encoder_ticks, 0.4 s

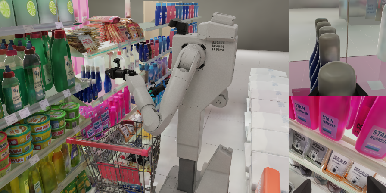R joints 28 -5 -11 127 16 -29 41, 430 -222 -432, 79 38 -49, 49 -86 12, 51. L joints 14 38 -27 -128 45 26 -37, 594 145 -155, 99 -15 0, -15 -99 0, 30. Camera -331 1674 301, 36 -87 -34, -92 -38 0
2366,1990,1926,3493,2226,1720,2518,51,2205,2476,1741,590,2557,2341,1622,30

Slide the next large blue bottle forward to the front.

2366,1990,1926,3493,2226,1720,2518,52,2202,2476,1742,589,2557,2340,1623,60
